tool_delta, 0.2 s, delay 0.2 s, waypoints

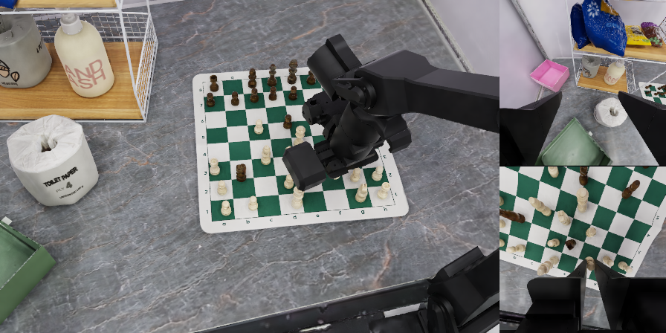R 140 659 427, -7 98 16, 90 0 43, 8. L -396 419 404, -17 64 75, 98 0 21, 86. Camera 712, 0 84 55, 100 -1 0

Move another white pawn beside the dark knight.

R502506526500501500492 L500500500
